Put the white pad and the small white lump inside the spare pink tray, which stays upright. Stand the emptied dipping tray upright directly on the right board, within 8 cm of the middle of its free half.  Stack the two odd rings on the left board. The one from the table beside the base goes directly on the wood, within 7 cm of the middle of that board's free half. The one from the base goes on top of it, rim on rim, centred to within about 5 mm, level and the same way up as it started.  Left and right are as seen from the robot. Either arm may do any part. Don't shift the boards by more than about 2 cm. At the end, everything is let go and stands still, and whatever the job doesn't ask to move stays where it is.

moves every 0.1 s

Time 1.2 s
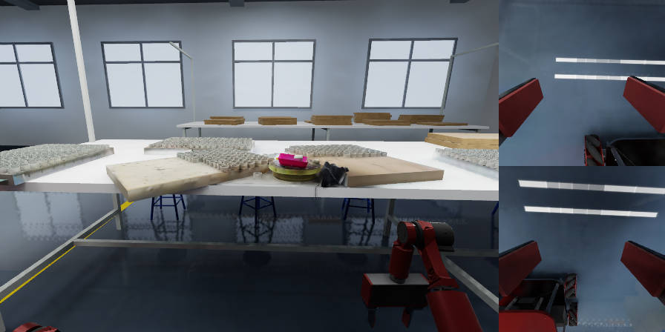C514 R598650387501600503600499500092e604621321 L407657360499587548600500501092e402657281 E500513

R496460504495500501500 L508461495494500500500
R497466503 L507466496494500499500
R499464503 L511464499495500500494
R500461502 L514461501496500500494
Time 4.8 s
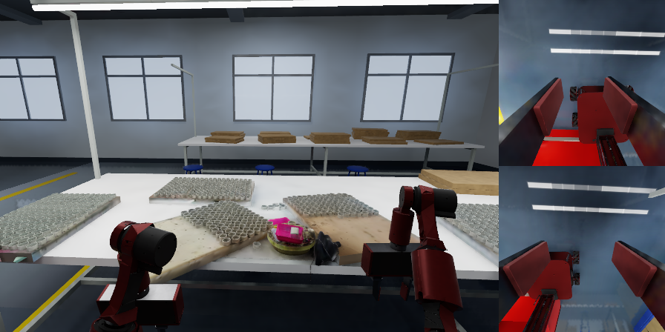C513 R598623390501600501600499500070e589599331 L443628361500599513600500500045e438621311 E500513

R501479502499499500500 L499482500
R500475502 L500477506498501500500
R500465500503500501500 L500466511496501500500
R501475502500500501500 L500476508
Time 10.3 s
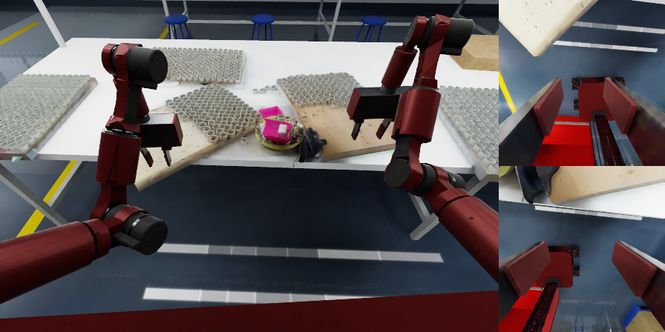C549 R588623387501600499600499505070e582598327 L434628364500600501600500505045e431609308 E497548

B517492504
B517492504
B518491504
B518491504
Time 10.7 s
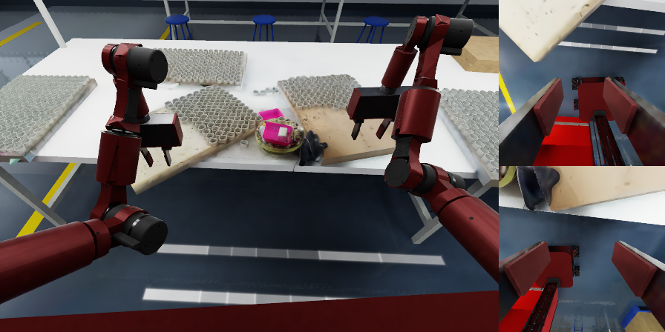C548 R590622391501600499600499506070e585597330 L436627365500600501600500506045e434608310 E497548

B518491504
B518491504
B518492504
B518492504
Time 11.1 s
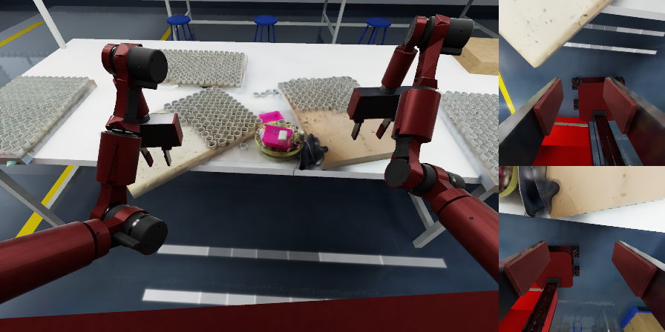C548 R590622391501600499600499506070e585597331 L436627366500600501600500506045e434608310 E497548

B518492504
B518492504
B518491504
B518491504
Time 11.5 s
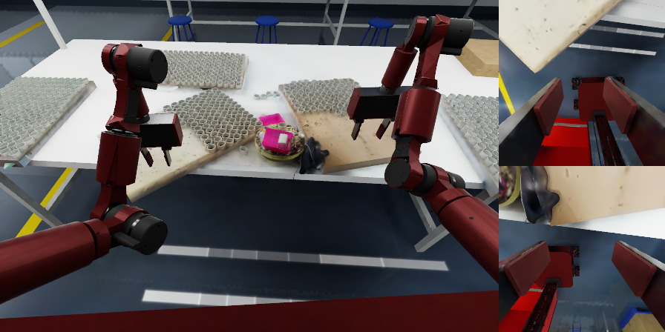C548 R591617387501600499600499505070e585592327 L437621364500600501600500504045e434603309 E497548

B518491504
B518492504
B518492504
B518492504
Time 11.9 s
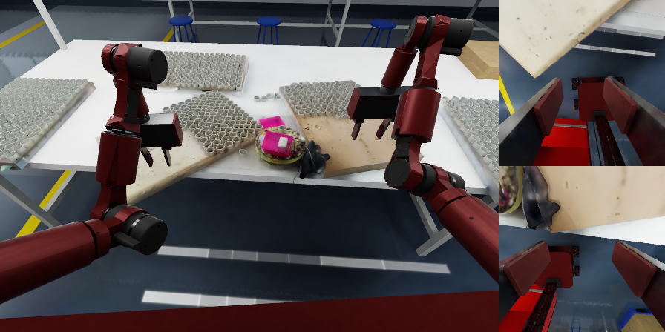C547 R589619393501600499600499505070e584594333 L435623369500600501600500505045e432604314 E497548

B518492504
B518491504
B517491504
B517491504
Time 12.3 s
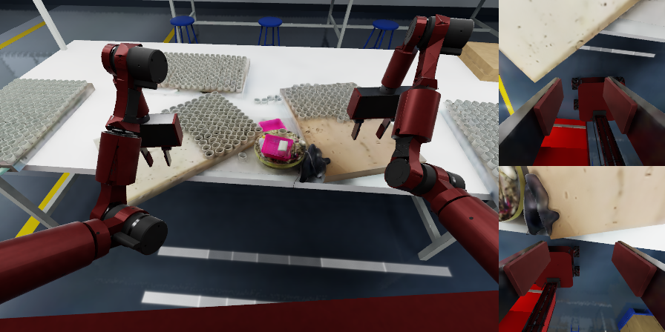C548 R589623387501600499600499504070e583597327 L435627365500600501600500504045e432608309 E497548

B517491504
B518492504
B518492504
B518492504
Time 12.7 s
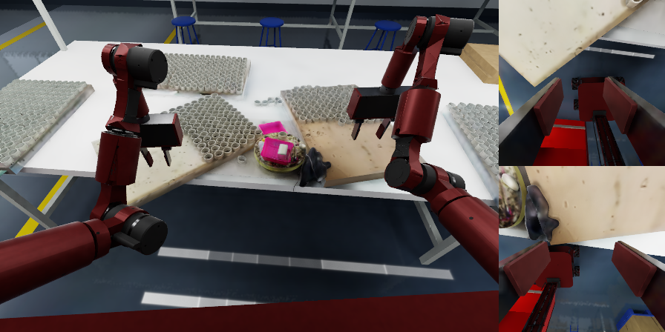C549 R591623387501600499600499505070e585598327 L437628364500600501600500504045e434609308 E497548

B518492504
B518491504
B518491504
B518491504
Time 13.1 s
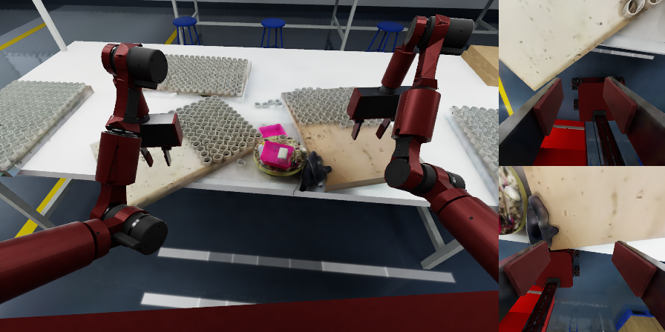C548 R591624391501600499600499505070e585599331 L437628368500600501600500505045e434610312 E497548

B518492504
B518492504
B518492504
B518492504
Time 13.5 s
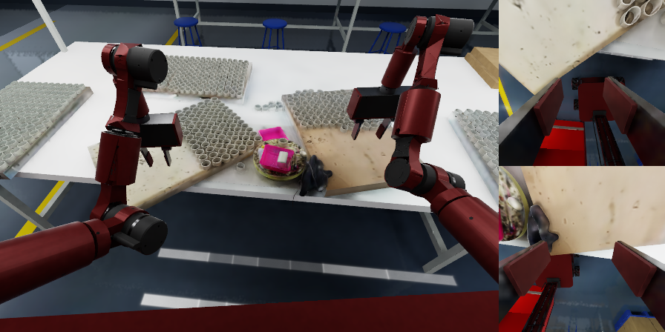C549 R590623391501600499600499507070e585597330 L436627364500600501600500506045e434608309 E497548

B518491504
B518491504
B517491504
B517491504
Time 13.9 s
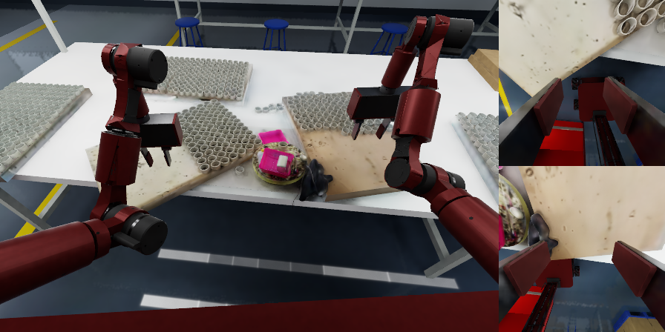C547 R591621392501600499600499507070e586596332 L437625366500600501600500507045e435606311 E497548

B517492504
B518492504
B518492504
B518492504
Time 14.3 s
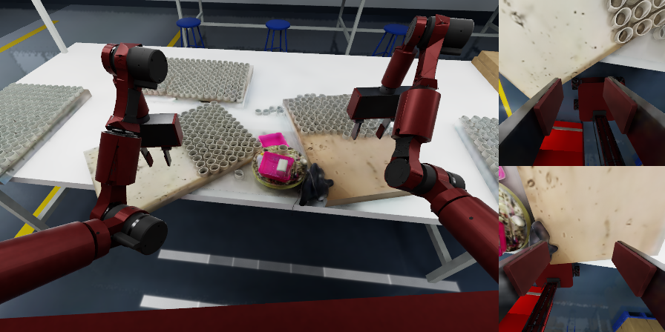C548 R591621392501600499600499506070e586596332 L437625368500600501600500506045e434607312 E497548

B518491504
B518491504
B518491504
B518491504
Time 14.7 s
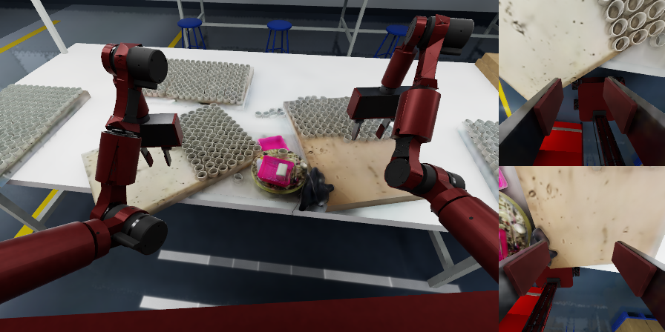C548 R590624393501600499600499505070e585599333 L436628369500600501600500505045e433610314 E497548

B518492504
B518492504
B518492504
B517492504
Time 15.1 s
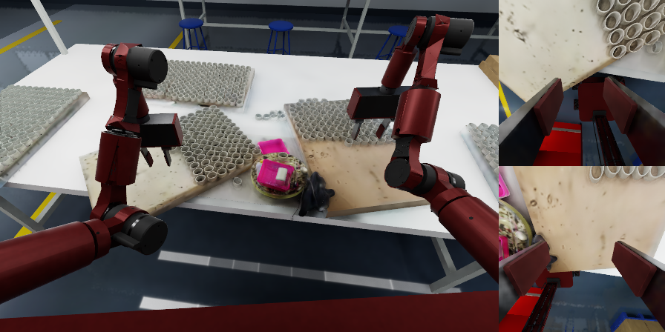C548 R589621392501600499600499507070e585596332 L436625365500600501600500507045e434607310 E497548

B517491504
B517491504
B518491504
B518491504
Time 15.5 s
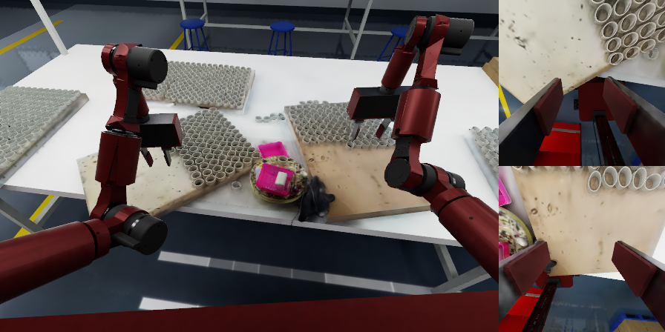C548 R588622391501600499600499506070e583597331 L435626366500600501600500506045e432608310 E497548

B518492504
B518492504
B518492504
B518492504
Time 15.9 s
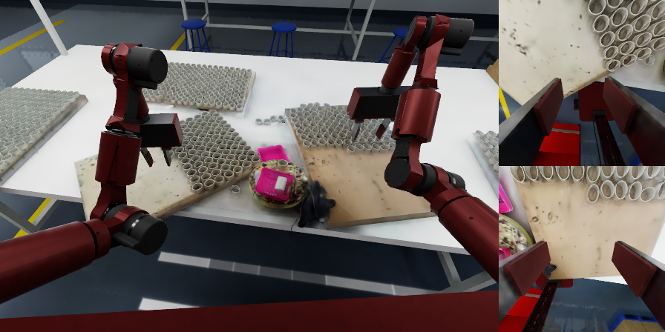C549 R590623387501600499600499503070e584598327 L436628367500600501600500503045e432609311 E497548

B518491504
B518491504
B518491504
B518491504
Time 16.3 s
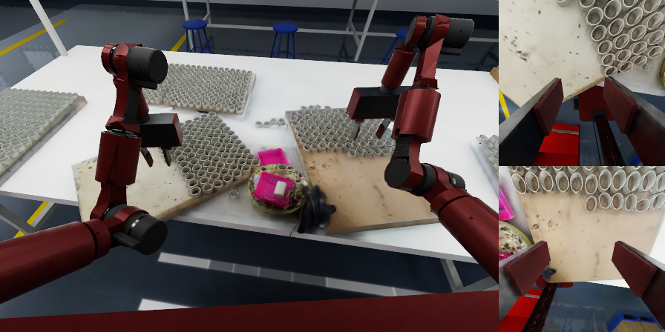C547 R588621392501600499600499506070e583596331 L434625367500600501600500506045e432607311 E497548

B517492504
B517492504
B517492504
B518491504
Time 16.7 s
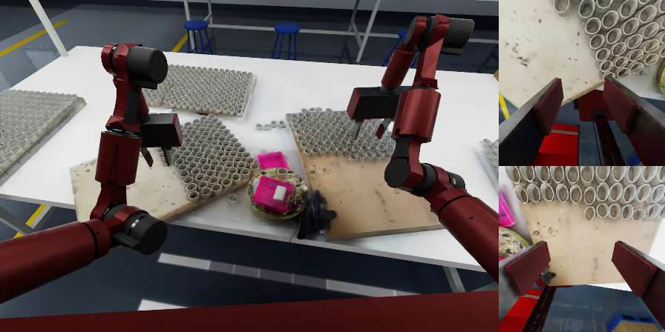C548 R588620389501600499600499505070e582595329 L434624366500600501600500504045e431606311 E497548

B518491504
B518491504
B518491504
B518492504
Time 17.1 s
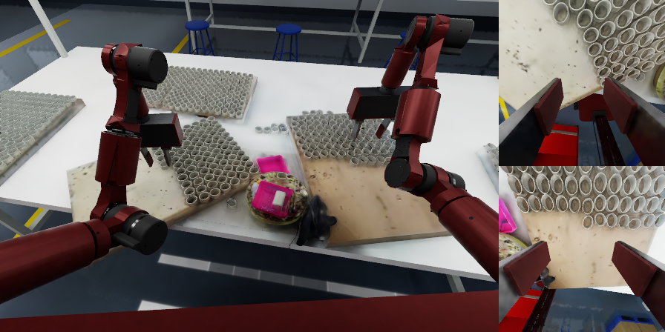C548 R587622389501600499600499506070e582597328 L433627364500600501600500505045e431608309 E497548

B518492504
B518492504
B518491504
B517491504
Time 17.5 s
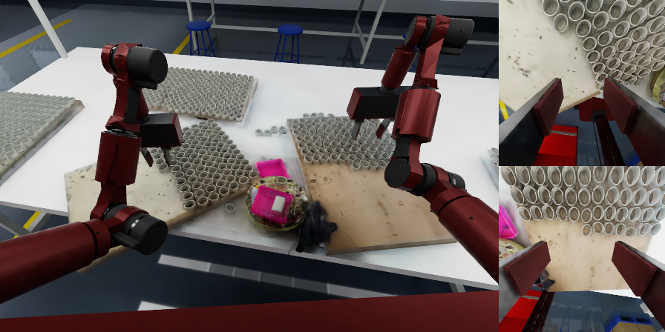C548 R591620390501600499600499505070e585595329 L437625366500600501600500505045e434606310 E497548

B517491504
B517491504
B513494503
B509496502
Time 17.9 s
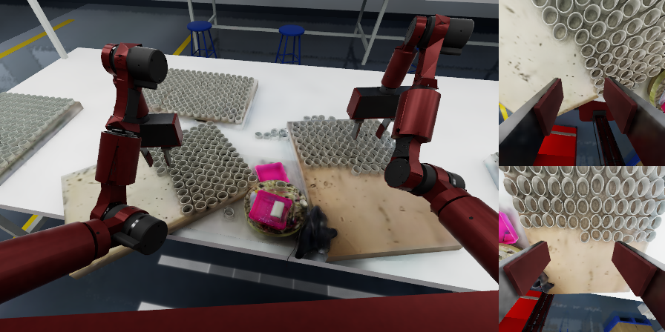C548 R589621389501600499600499505070e583596328 L435626365500600501600500505045e432607310 E497548

B505498501
hold
hold
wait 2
R493503499501497500500e497505497
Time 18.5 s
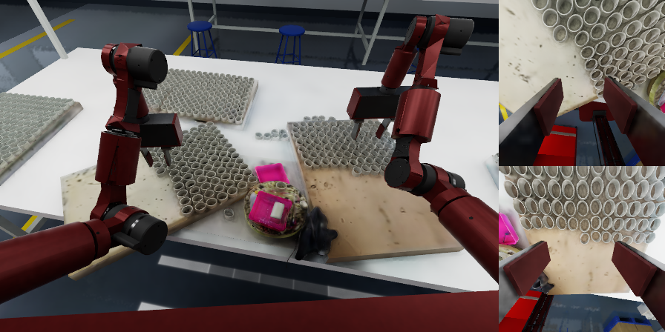C548 R588622388501600500600499505070e582598327 L435626365500600501600500505045e432607310 E497548

R473511493503489500500e490517491
R448520483504478501500e482532482
R426528469505467501500e476542473
R410532453505459502500e472548464
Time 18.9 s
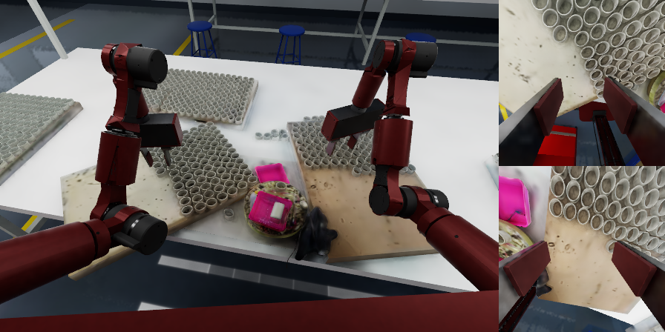C548 R564631379498600507590499543070e575611319 L435626365500600501600500505045e432607310 E497548

R402533436505455503500e471548457
R404530422504454504500e472544454
R417523418503457504500e477536457
R437515428501465504500e482525465
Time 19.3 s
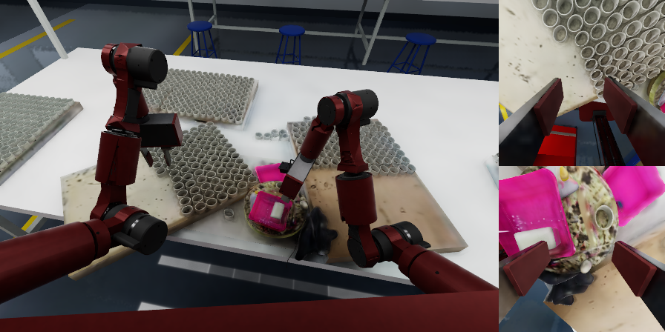C548 R526642348487599508545499589070e565627302 L435626365500600501600500505045e432607310 E497548

R463507454500479503500e489514478
R487503483500493501500e496505491
R498501497
hold
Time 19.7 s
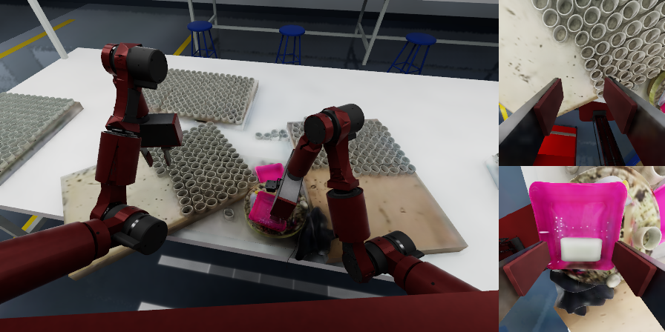C548 R519644339484599505533500594070e562631297 L435626365500600501600500505045e432607310 E497548

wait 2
R500504500500501501500
R500508500500502501500
R501510499
R501510499500501500500
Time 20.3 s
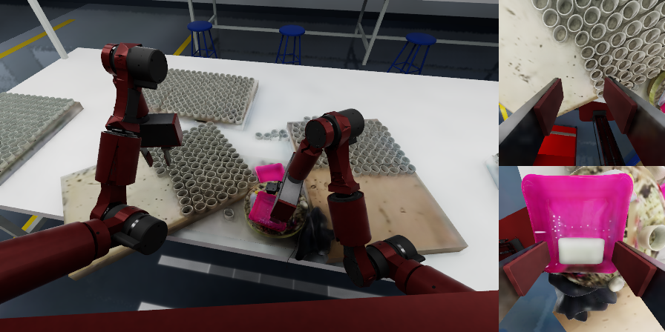C548 R519647339483598506534501594070e563633295 L435626365500600501600500505045e432607310 E497548

R500510500
R500511500
R500508500
R500504500
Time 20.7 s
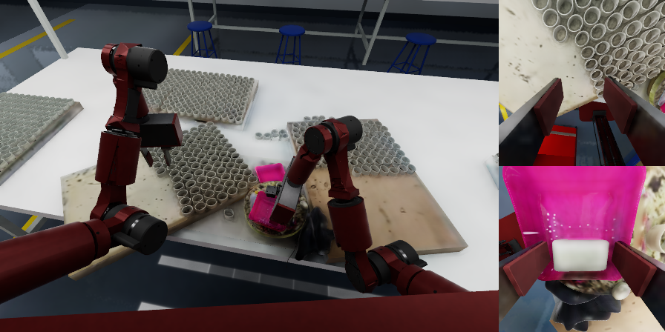C548 R519650339483598506535500594070e564634293 L435626365500600501600500505045e432607310 E497548

R500501500500500500475
R500500500500500500475
R500500500500500500493
hold
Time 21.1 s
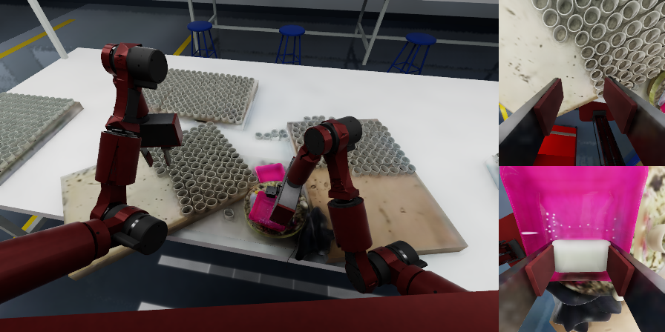C548 R519650339483598506535500594048e564635293 L435626365500600501600500505045e432607310 E497548

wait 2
R500492500
R500486500
R500475501500496500500
R500466503500491500500
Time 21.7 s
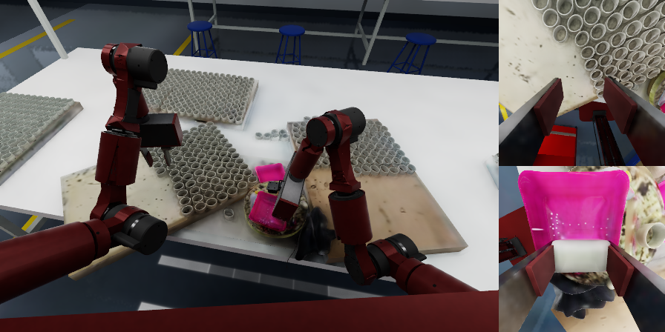C548 R520644340484599505531500595048e563630298 L435626365500600501600500505045e432607310 E497548

R502463519501486500500
R504463535501483500500
R505467538501482500500
R504473536500482500500
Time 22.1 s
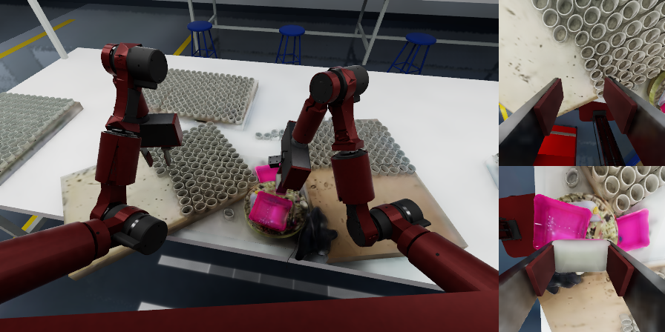C548 R520629352483599501504500600048e564617311 L435626365500600501600500505045e432607310 E497548

R503485520500491500500
R501494505
hold
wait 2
R499501505e500498501
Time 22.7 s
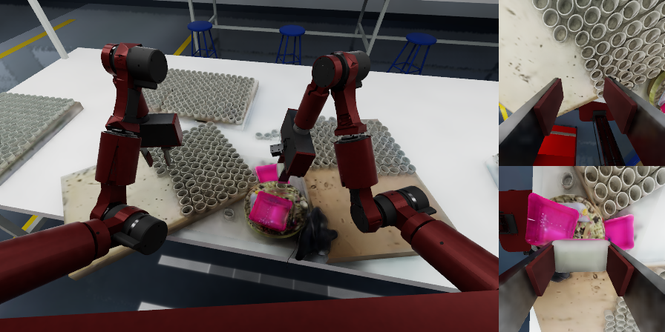C548 R521627357482598501500499600048e566612316 L435626365500600501600500505045e432607310 E497548

R499507516499498501500e499496502
R499515529500497502500e498495502
R499524538500496501500e498493503
R501531542500495500500e498491504
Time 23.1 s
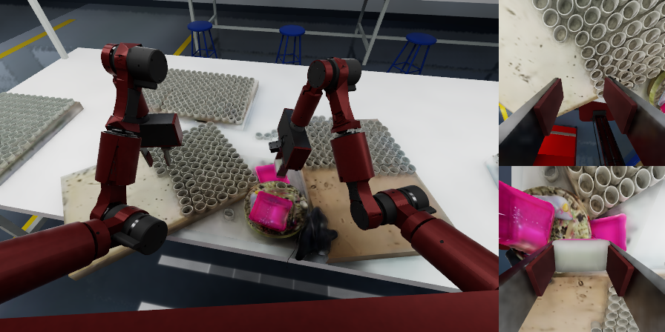C548 R522636370481598499494500600048e566611317 L435626365500600501600500505045e432607310 E497548

R504537540500494500500e498491504
R506540533500492499500e498492504
R506538525500492498500e498492503
R505530517500493498500e498493503
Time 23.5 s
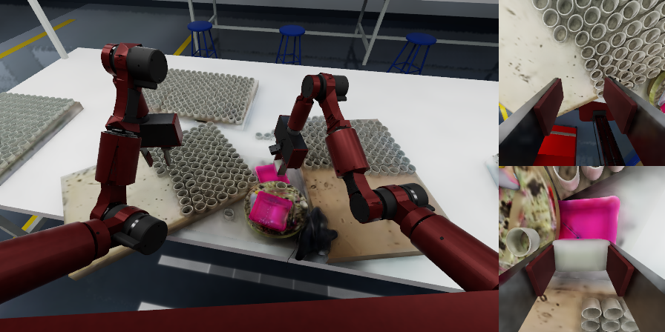C548 R524652383483599497483500598048e565608318 L435626365500600501600500505045e432607310 E497548

R503518509500495499500e499496502
R501506503e500498501
hold
hold
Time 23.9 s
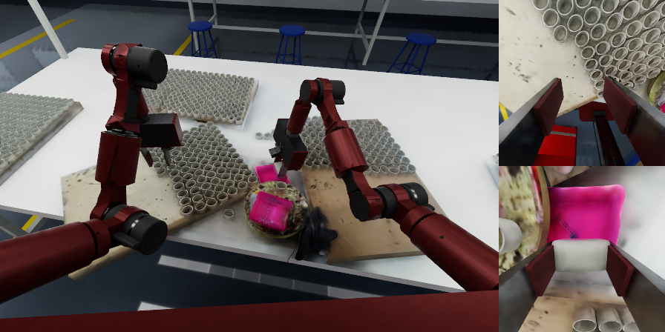C548 R525655384484599496480501598048e565607319 L435626365500600501600500505045e432607310 E497548

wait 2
R498503502500501500500
R496507503
R496509502
R498509502500501500500
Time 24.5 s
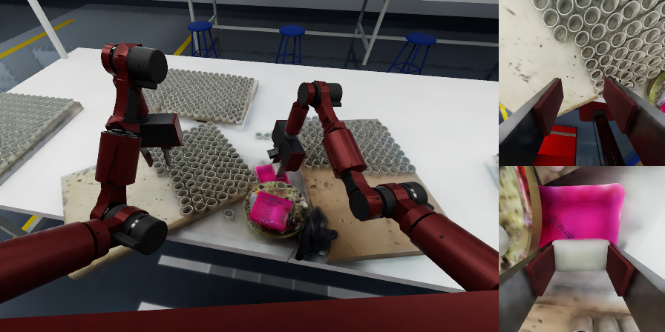C548 R523658386484599497480500598048e564606319 L435626365500600501600500505045e432607310 E497548

R499510501
R500510500
R500510500
R500510499
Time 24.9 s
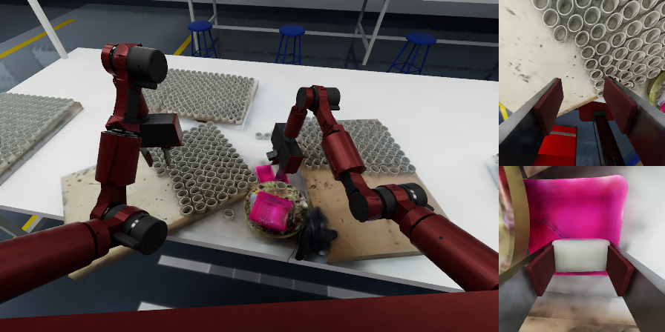C548 R523661386483599497481499598048e564607318 L435626365500600501600500505045e432607310 E497548

R500507499
R500504500
R500501500500500500512e495498498
R500500500500500500512e495498498
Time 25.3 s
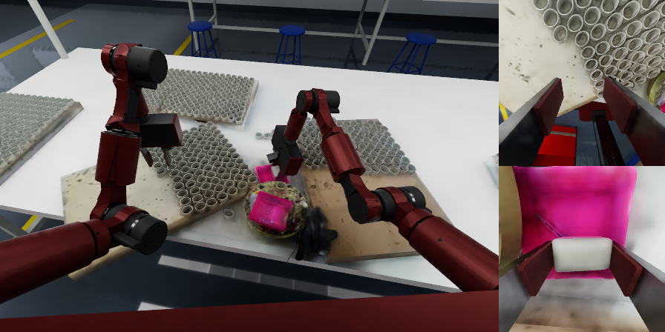C548 R523663386484599497481500598056e564608318 L435626365500600501600500505045e432607310 E497548

hold
hold
hold
hold
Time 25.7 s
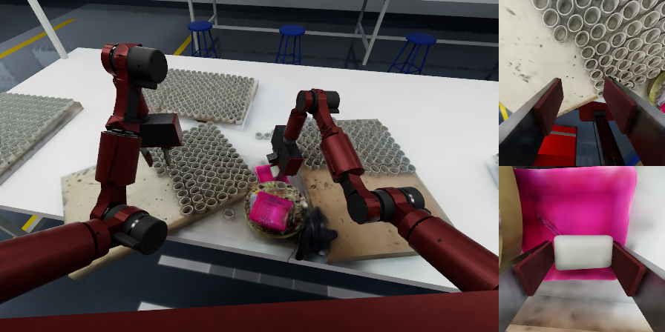C548 R523663386483599497481500598060e563608317 L435626365500600501600500505045e432607310 E497548

R500493500
R500486500
R500475498502505499500
R499466497505509498500
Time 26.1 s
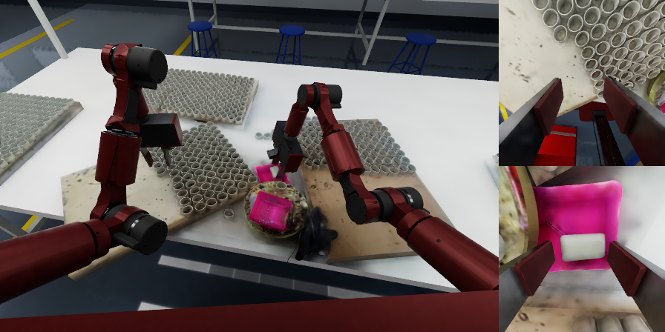C548 R523658386484599499484499599060e563608317 L435626365500600501600500505045e432607310 E497548

R495466481507512498464
R492467466508515497464
R491471463508516497488
R492473464508516497500e474516470
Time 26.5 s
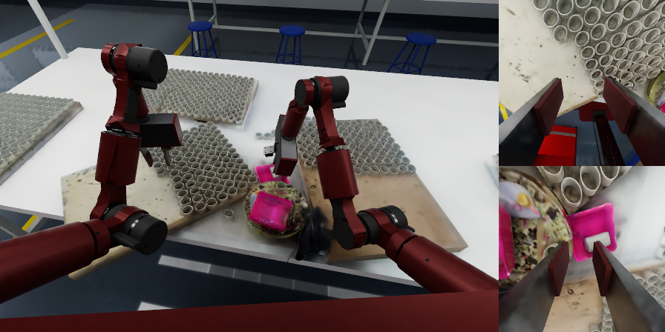C548 R520641373491598515509485599026e555616307 L435626365500600501600500505045e432607310 E497548

R495485480505509498500e483507482
R496496495
hold
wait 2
R499501492500502499500e500504496
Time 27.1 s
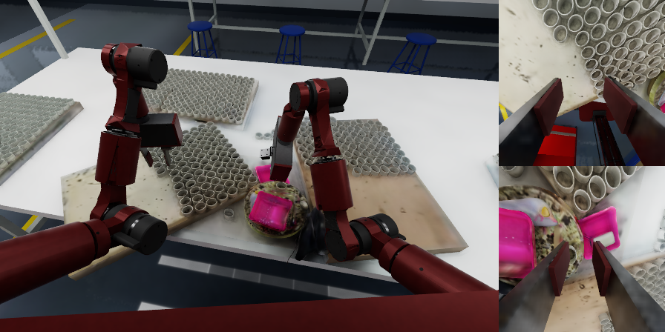C548 R518639368493598518514483598025e550619302 L435626365500600501600500505045e432607310 E497548

R495504472502506497500e499515484
R489508447505510496500e497527470
R485510427506512496500e497533460
R483508418506510498500e497531458
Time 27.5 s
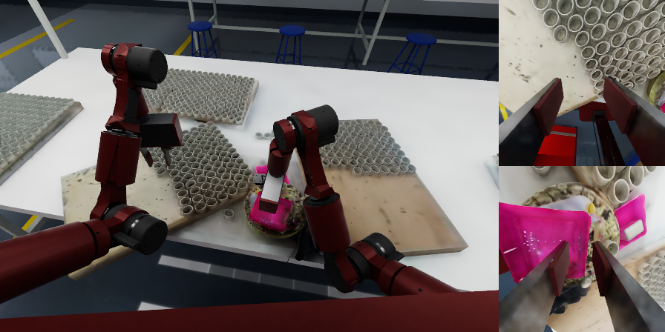C548 R515642349501597525527476593025e550628292 L435626365500600501600500505045e432607310 E497548

R485506426506507500500e498525462
R490505450503504501500e499515475
R496501481e500505491
R500500496
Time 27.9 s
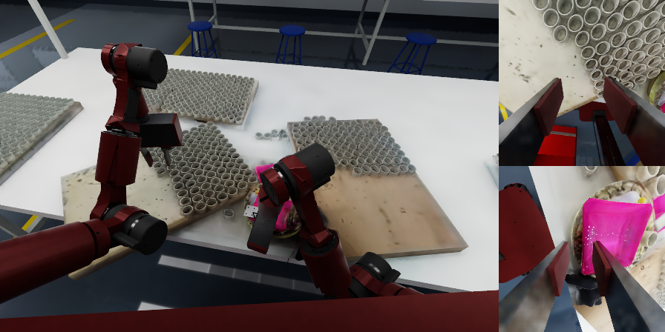C548 R510644326502596529533472590025e549635281 L435626365500600501600500505045e432607310 E497548

hold
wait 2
R500504503
R501508506500502500500
R501509506
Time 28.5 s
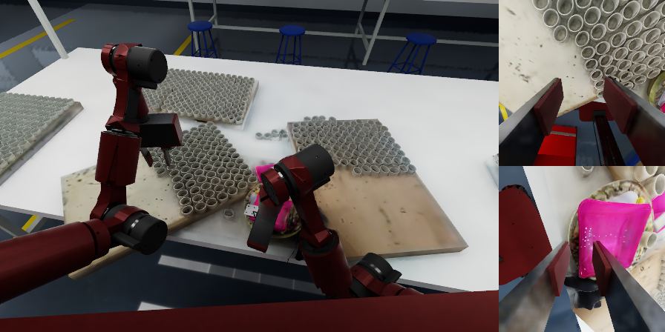C548 R510645328502595530534471589025e550636280 L435626365500600501600500505045e432607310 E497548

R501510504
R501511504
R501511503
R500507502
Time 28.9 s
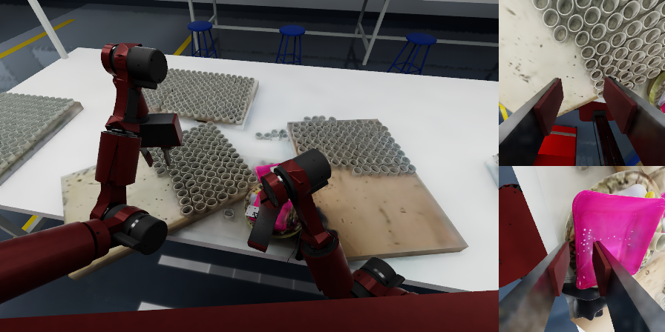C548 R510650330502595530535471589025e552638279 L435626365500600501600500505045e432607310 E497548

R500504501
R500502500500500500475
R500500500500500500475
hold
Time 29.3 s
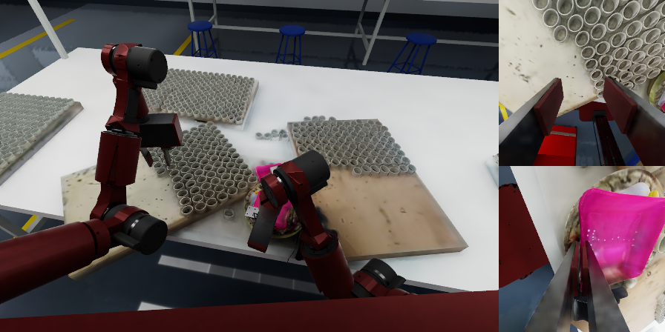C548 R510651330502595530535471589002e552638279 L435626365500600501600500505045e432607310 E497548

hold
hold
R500493500
R500486500
R502475500500505500498
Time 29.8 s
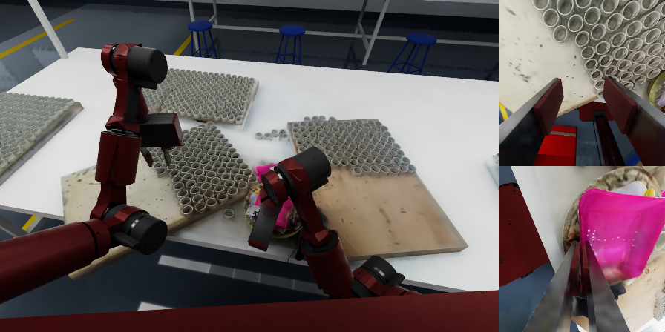C548 R511648330504596529537471589002e551636281 L435626365500600501600500505045e432607310 E497548

R504466501500511499498
R519464505499515499498
R534464508499517499498
R537469508499518498498
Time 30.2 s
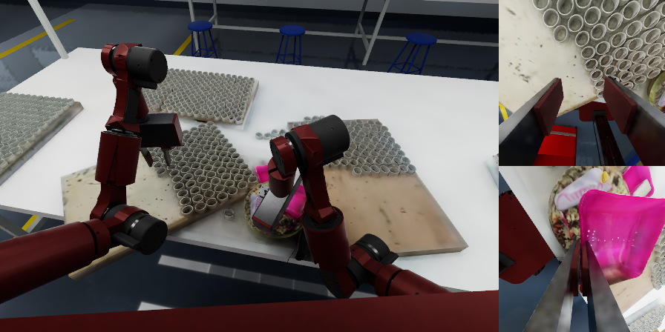C548 R518634331510596527552472580002e547628289 L435626365500600501600500505045e432607310 E497548

R535472508499518498498
R520485504500510499498e499491510
R505496502e496498498
R500500500
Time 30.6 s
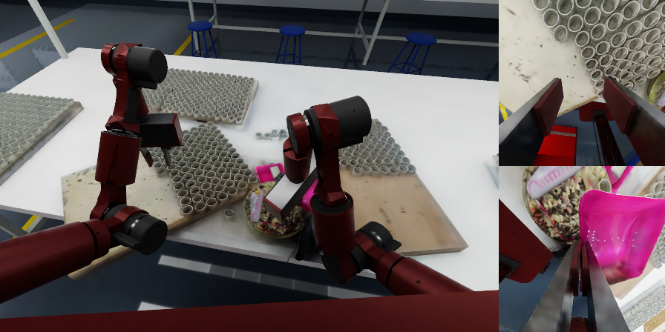C548 R528627333516596524565471570002e549624296 L435626365500600501600500505045e432607310 E497548

hold
hold
R506503503499502500498e505502502
R522513511499505500498e522508508
R542524520499509499498e544516513
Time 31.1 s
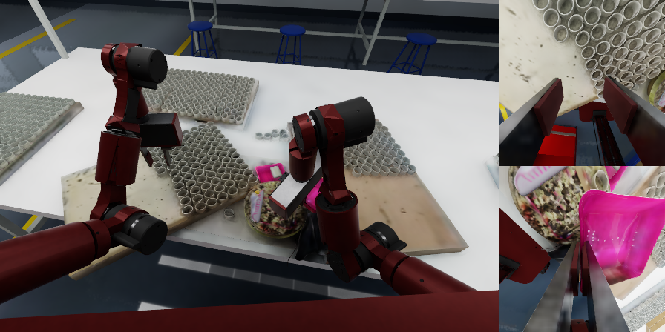C548 R534631336517596522568472568002e556627297 L435626365500600501600500505045e432607310 E497548

R563533525499513498498e563520514
R578536523499515498498e576522511
R585534518499515499498e584519506
R586530511499515498498e583513500
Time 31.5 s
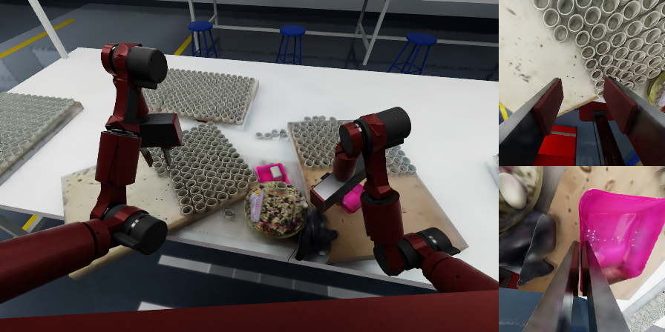C548 R566645345523596517581471552003e585634301 L435626365500600501600500505045e432607310 E497548

R578524504498514498498e574508495
R562516500499511498498e558503493
R538508499500506499498e536501495
R516502500e514500498
